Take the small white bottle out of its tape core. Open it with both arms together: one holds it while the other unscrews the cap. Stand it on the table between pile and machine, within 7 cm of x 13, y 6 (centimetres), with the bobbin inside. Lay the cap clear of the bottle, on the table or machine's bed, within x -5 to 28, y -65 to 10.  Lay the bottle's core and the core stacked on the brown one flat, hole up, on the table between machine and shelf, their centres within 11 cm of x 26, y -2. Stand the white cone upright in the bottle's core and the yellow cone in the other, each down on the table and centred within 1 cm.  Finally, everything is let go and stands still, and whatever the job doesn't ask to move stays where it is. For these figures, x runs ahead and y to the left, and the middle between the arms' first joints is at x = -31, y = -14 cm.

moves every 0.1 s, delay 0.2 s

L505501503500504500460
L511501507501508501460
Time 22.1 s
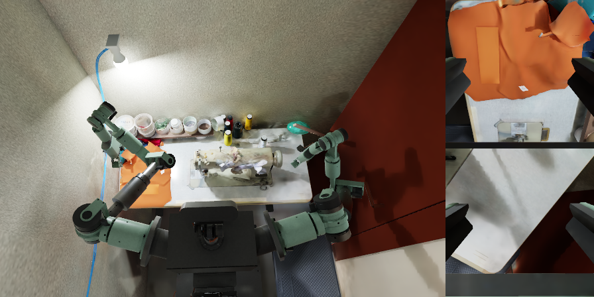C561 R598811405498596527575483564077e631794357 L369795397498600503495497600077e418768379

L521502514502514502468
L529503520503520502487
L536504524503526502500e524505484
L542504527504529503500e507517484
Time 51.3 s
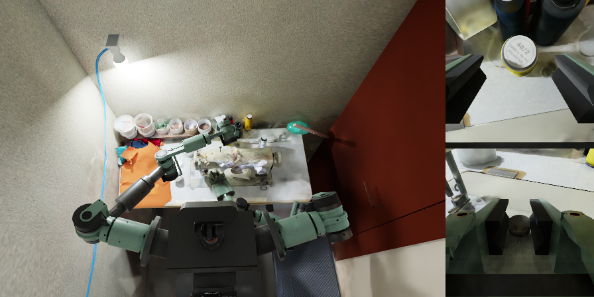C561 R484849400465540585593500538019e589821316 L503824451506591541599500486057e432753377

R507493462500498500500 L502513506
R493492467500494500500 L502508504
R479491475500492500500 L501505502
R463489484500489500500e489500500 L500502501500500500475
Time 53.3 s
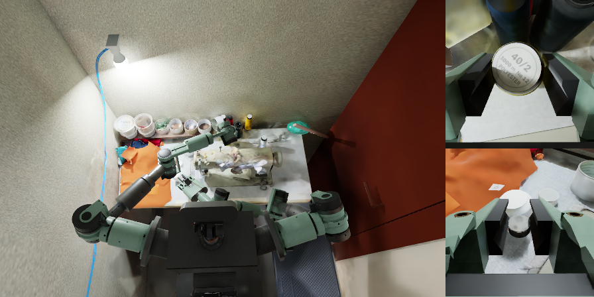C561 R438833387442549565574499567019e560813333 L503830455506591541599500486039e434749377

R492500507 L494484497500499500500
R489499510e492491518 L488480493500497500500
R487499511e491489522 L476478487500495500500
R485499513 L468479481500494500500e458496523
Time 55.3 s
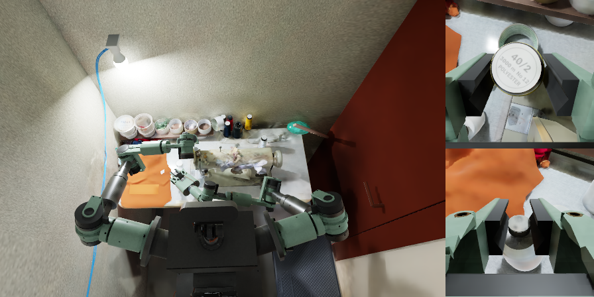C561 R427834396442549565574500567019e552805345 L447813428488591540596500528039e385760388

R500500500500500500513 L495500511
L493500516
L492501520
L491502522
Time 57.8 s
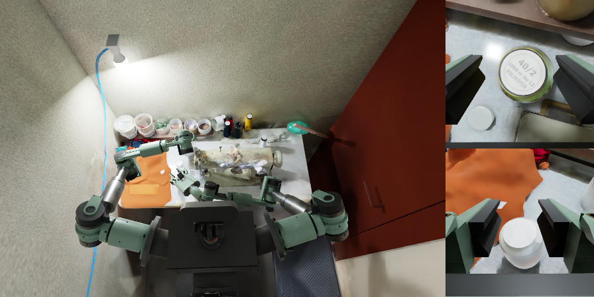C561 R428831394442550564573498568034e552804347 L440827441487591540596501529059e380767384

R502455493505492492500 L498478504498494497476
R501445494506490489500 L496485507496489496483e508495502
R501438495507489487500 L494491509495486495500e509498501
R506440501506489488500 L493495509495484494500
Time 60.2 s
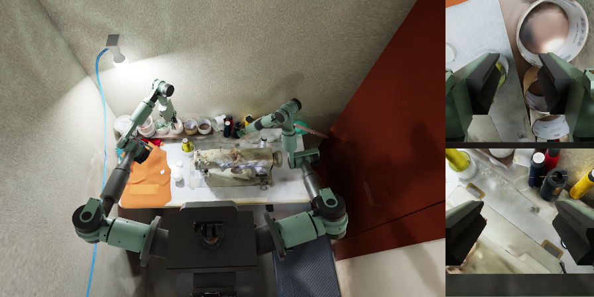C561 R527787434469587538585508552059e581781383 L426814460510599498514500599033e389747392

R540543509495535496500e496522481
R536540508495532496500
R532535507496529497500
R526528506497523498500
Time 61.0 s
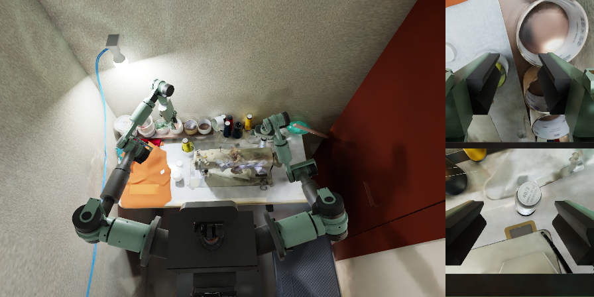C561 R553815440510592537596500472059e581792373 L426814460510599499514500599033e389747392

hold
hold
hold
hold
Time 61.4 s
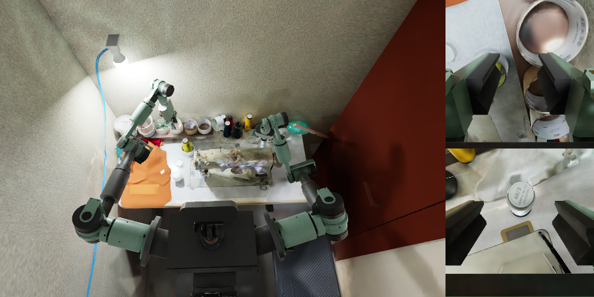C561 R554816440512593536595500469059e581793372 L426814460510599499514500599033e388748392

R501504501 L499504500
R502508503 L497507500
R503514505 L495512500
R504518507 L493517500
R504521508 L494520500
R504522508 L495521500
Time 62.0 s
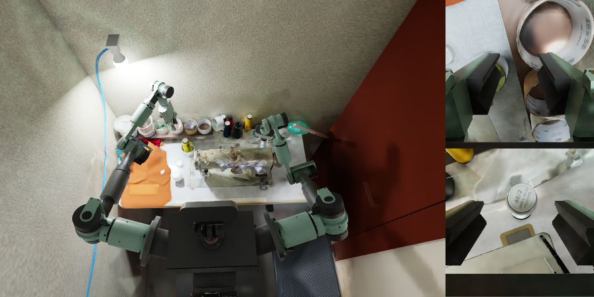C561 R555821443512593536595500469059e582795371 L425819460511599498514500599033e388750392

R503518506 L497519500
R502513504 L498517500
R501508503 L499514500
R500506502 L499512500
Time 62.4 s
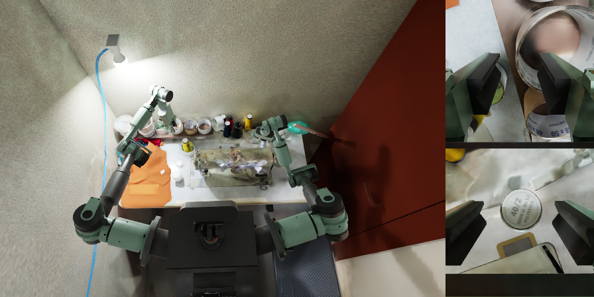C561 R556829446511593536595500469059e583797368 L423826460511599499514500599033e387753391

R500503500500500500495 L500509500
R500501500500500500495 L500506500
R500501500500500500490 L500503500500500500495
R500500500500500500490 L500501500500500500495
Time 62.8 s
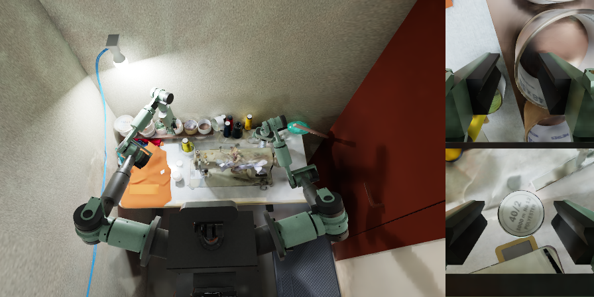C561 R556831446512593536595500469053e584798368 L423830460511599499514500599033e387755390

R500500500500500500490 L500500500500500500495
R500500500500500500490 L499500500500500500490
R500500500500500500490 L500500500500500500490
R500500500500500500492 L500500500500500500490
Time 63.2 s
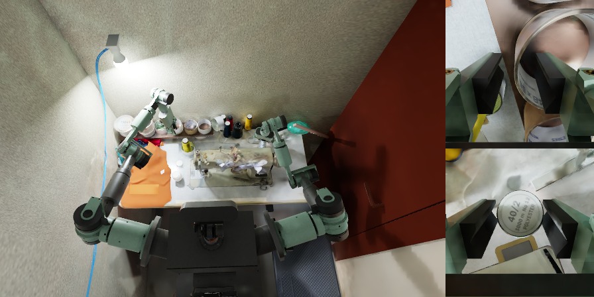C561 R556831446512593536595500469038e584798368 L423830460511599499514500599025e387755390

R500500500500500500493 L500500500500500500491
R500500500500500500495 L500500500500500500495
R500500500500500500505 L500500500500500500493
L500500500500500500495
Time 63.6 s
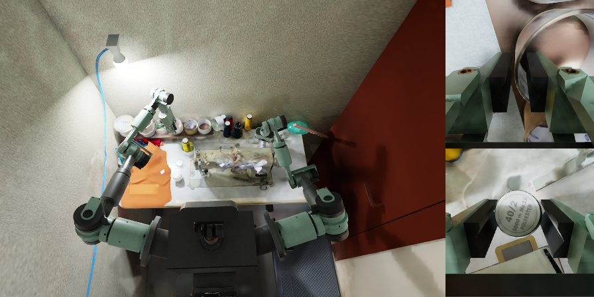C561 R556831446512593536595500469037e584798368 L423830460511599499514500599008e387755390

L500500500500500500495
hold
hold
L500496499
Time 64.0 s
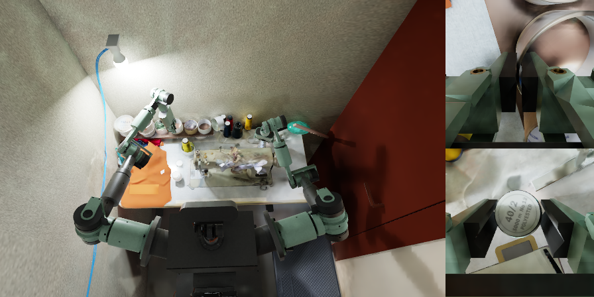C561 R556831446512593536595500469037e584798368 L423830461511599499514500599004e387755390

L500492499500500500505
L500483498
L500476497
L500470496
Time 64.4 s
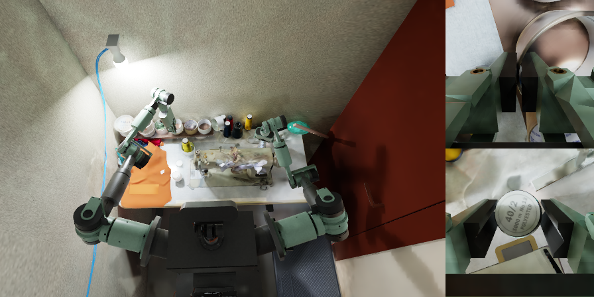C561 R556831446512593536595500469037e584798368 L423828459510599498514500599003e387754390

L500466496
L503467494
L508469492
L520477488e513499500
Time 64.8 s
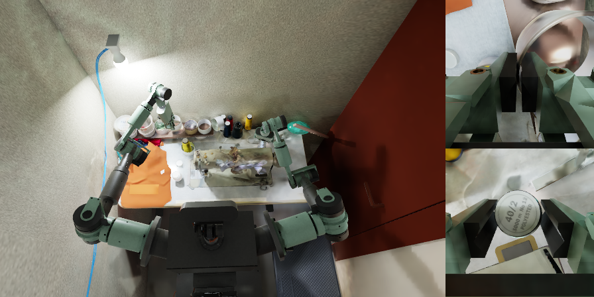C561 R556831446512593536595500469037e584798368 L424814457510599498514500599003e386751391

L530484485e520504498
L542493479
L551498475
L554501474
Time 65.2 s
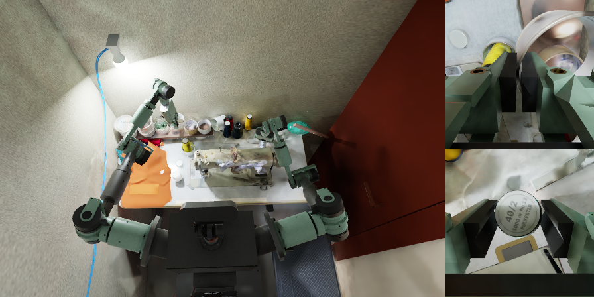C561 R556831446512593536595500469037e584798368 L436806451510599499513500599003e391751391

L555501474
L553503475
L551505476e537504488
L539515481e529509488
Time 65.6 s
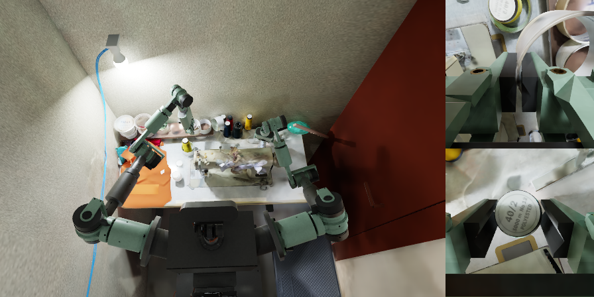C561 R556831446512593536595500469037e584798368 L459807441511599498513501599003e404754388

L530525486
L517538492
L507546497
L503550498
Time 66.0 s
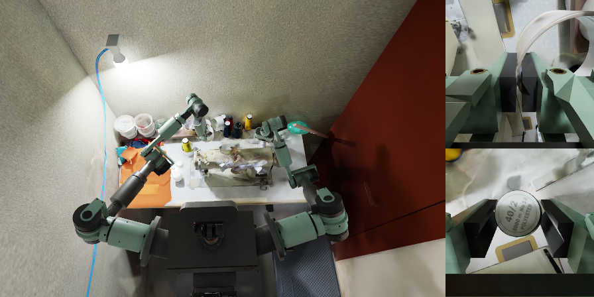C561 R556831446512593536595500469037e584798368 L473817436511599499514499599003e413759384

L500551498
L499544499
L500537499
L500526499
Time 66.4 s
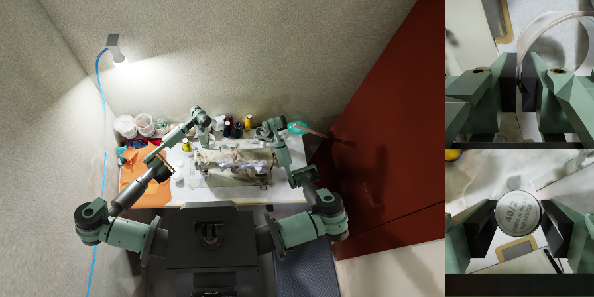C561 R556831446512593536595500469037e584798368 L473838435511599498514500599003e414767380

L500518499
L500511500e497498502
L500506500e495496504
L500502500500500500523
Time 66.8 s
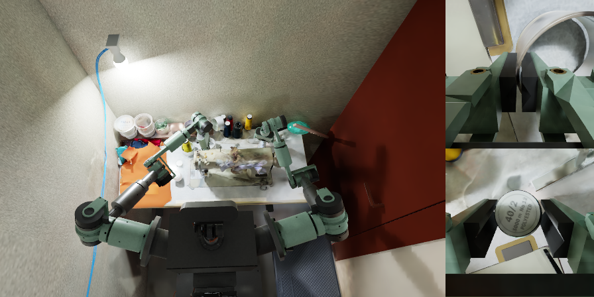C561 R556831446512593536595500469037e584798368 L474847434511599498515500599003e414769378

L500500500500500500523
L500500500500500500517
hold
hold
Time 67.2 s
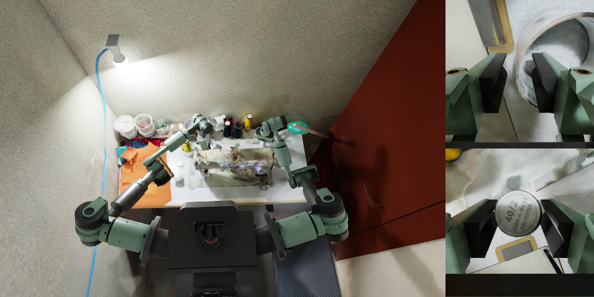C561 R556831446512593536595500469037e584798368 L474847435511599499515500599025e414769379

hold
R500495500 L500492500
R500491500 L500485500
R494485500500497500500 L500470500
R488480500500494500500 L500458500
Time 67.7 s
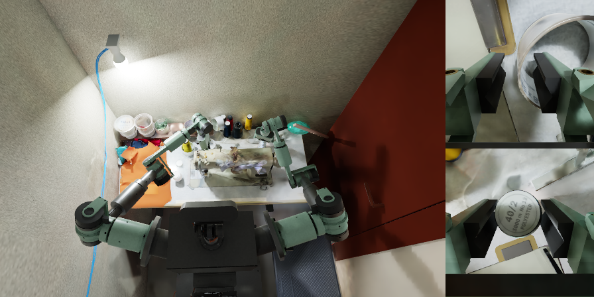C561 R556829446512593536595500469037e583797369 L474845434510599498514500599025e413767380

R475479500501488500500 L500448502
R464479500501483500500 L499442501
R453482499500478500500 L489448503501503501500
R446484499500475500500 L480456506501505502500
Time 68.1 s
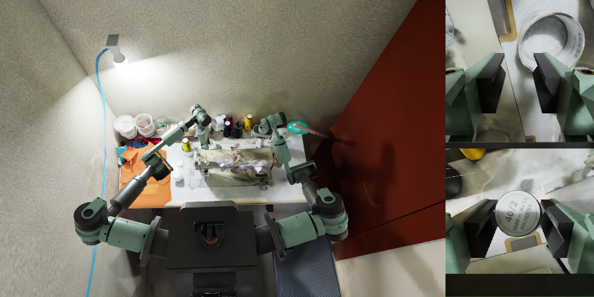C561 R546821446506592538599500486037e580793372 L473823434510599498514500599025e411761384

R444487498500474500500 L466471509502507504500
R444488497500474500500 L454484511502510505500
R444491495500474501500 L445492512502512505500
R444494493500474501500 L439497513502512506500
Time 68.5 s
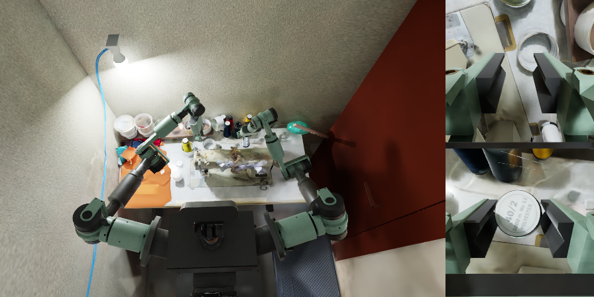C561 R523815444491593537597499525037e573788376 L460809438505600500526499596025e404755388

R444497491500474500500e475491501 L438500514502512506500
R443498491500473500500e473490500 L438499514503512506500
R449499491500477501500 L445499512503511505500
R456499492500480501500 L452499511502509505500e476508498
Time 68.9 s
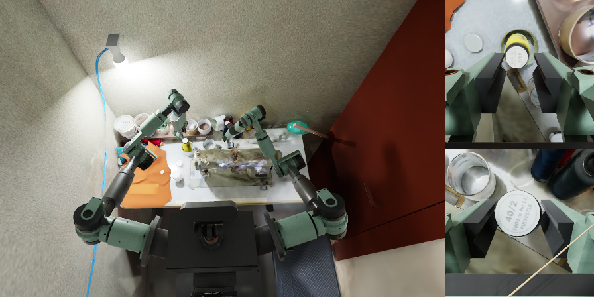C561 R499814440477593529578499563037e564784377 L433808442497600503545499589025e390756389

R470500495500486500500 L466500507501506504500e487508498
R480499497500492500500 L479500504500504502500
R491500498500496500500 L490500502
R498499499 L497500500
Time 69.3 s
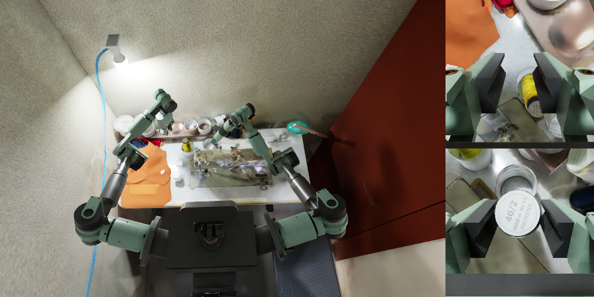C561 R485814437471593524563500578037e558780378 L418808445492600505555500583025e381758389

hold
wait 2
R497500502
R495500504
R490500507
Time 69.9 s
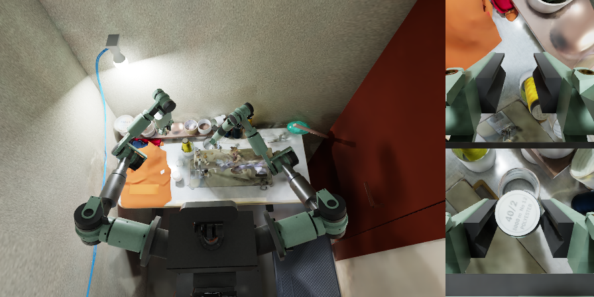C561 R484814437471593523562500578037e557779378 L417808445491599505555500583025e380758389

R486499510
R484500512
R483501513
R486505511
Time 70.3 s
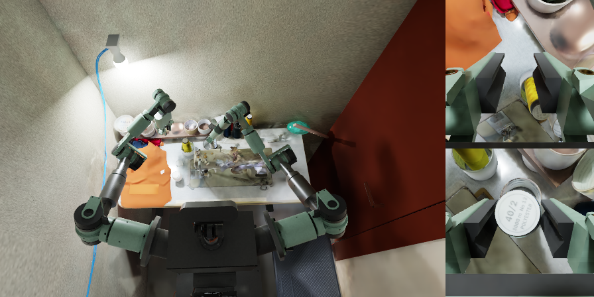C561 R479814441470593523562500579037e554776379 L417808445491599505555500583025e380758389

R489509508
R494517504
R498522501
R499524500
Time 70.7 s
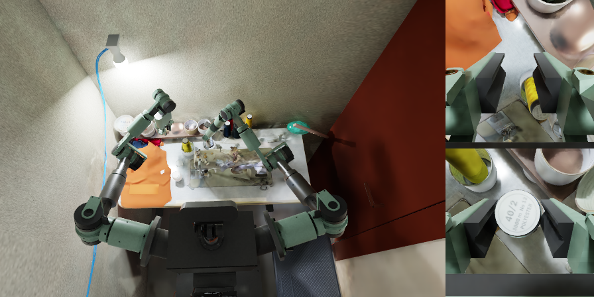C561 R474817445470592524562500579037e550774379 L417808445491599505555500583025e380758389

R500525500e498511491
R500520500e498509492
R500516499
R500510500
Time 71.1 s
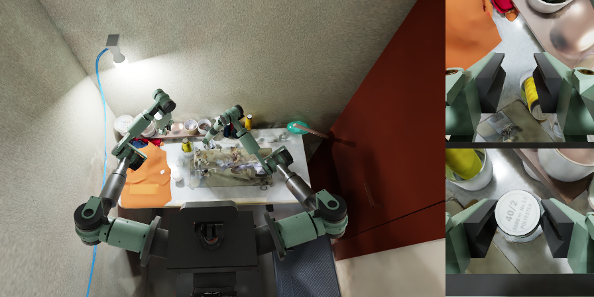C561 R474828445471593523562500579037e550777376 L417808445491599505555500583025e380758389

R500505500
R500502500500500500524
R500501500500500500524
R500500500500500500518
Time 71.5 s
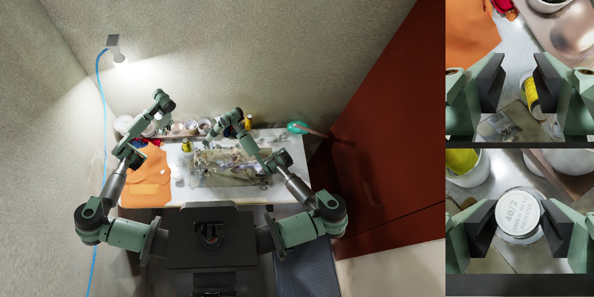C561 R474830445470593523562500579042e551779375 L417808445491599505555500583025e380758389

hold
hold
hold
R501496499
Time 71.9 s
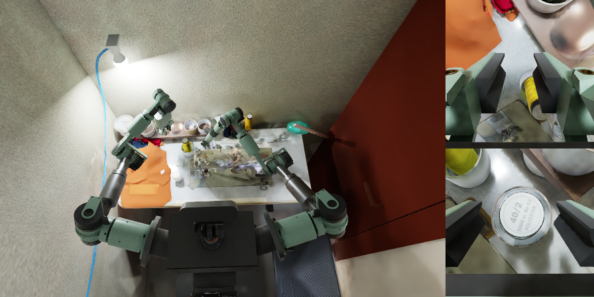C561 R474830445470593523562500579061e551779375 L417808445491599505555500583025e380758389

R502492498
R506485497
R508479496
R516476498
R523475499
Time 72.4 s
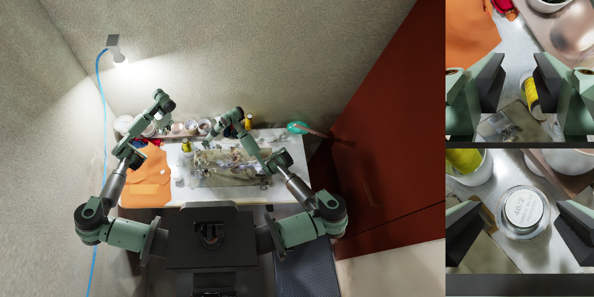C561 R475825443470593523561500579061e552779376 L417808445491599505555500583025e380758389

R527479502
R528484503
R521490503
R514494503
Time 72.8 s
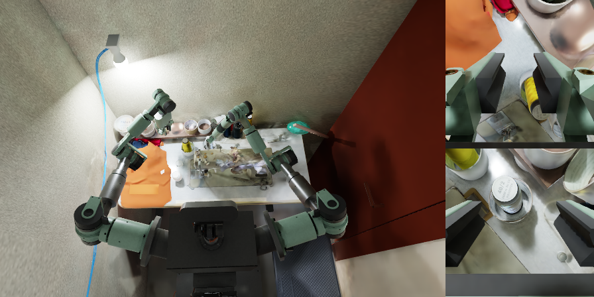C561 R486815444470592524562500579061e557778379 L417808445491599505555500583025e380758389

R507497501
R502499500
hold
hold
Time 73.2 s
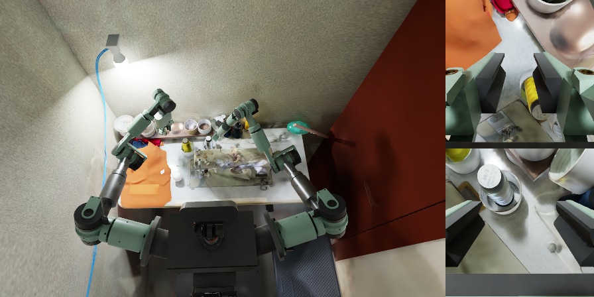C561 R489814445470592524562500579061e560778380 L417808445491599505555500583025e380758389

hold
hold
hold
hold
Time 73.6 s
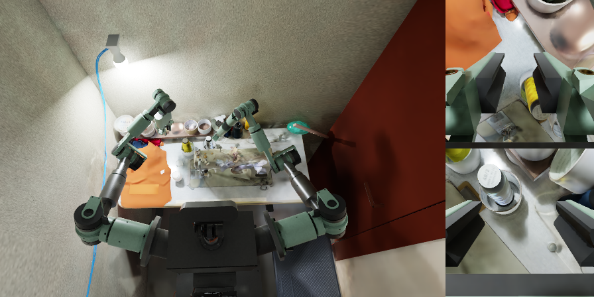C561 R489814445470592524562500579061e560778380 L417808445491599505555500583025e380758389

hold
hold
hold
hold
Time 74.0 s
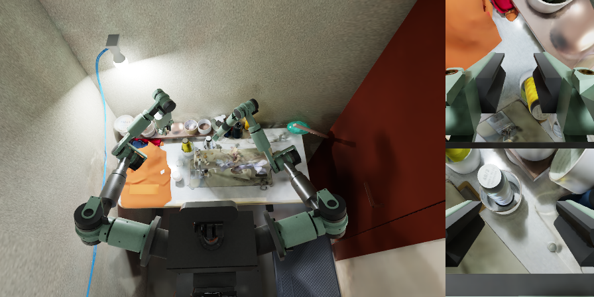C561 R489814445470592524562500579061e560778380 L417808445491599505555500583025e380758389

hold
hold
hold
hold
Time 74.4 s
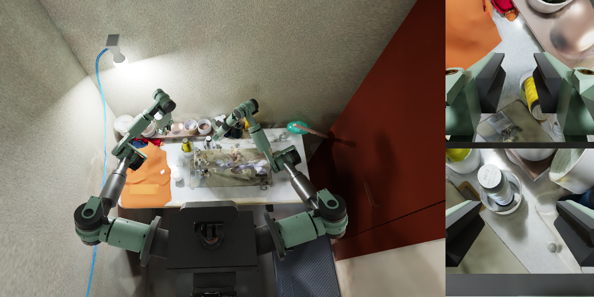C561 R489814445470592524562500579061e560778380 L417808445491599505555500583025e380758389

done
